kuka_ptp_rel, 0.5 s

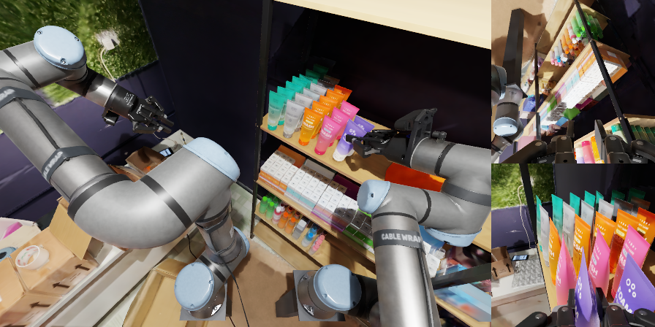R joints -105 -51 -126 -38 131 -26, 347 -259 670, 77 47 -43, 53 -85 0, 25. L joints -39 -94 -68 -146 62 -16, 413 310 650, 2 -73 -68, 97 -14 18, 26. Camera -92 57 1097, 62 0 -78, 0 -100 0

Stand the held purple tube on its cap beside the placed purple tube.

R: PTP_REL {A1 -0.43, A2 -1.03, A3 0.63, A4 -1.63, A5 0.57, A6 0.08}
R: GRIP(0.0)
L: PTP_REL {A1 -0.02, A2 0.06, A3 0.00, A4 0.00, A5 -0.03, A6 -0.03}
